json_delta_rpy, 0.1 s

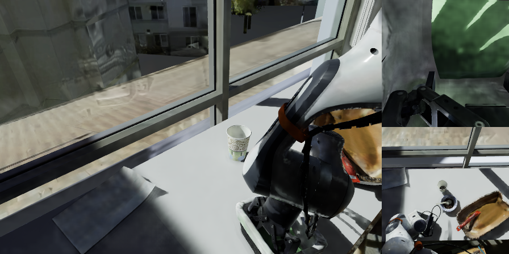R 433 172 21, 18 29 -94, -84 54 0, 88. Camera 333 551 649, 51 -65 -56, -81 -58 -6

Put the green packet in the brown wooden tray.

{"arm": {"position": {"x": 0.1, "y": -0.4, "z": -0.6}}}
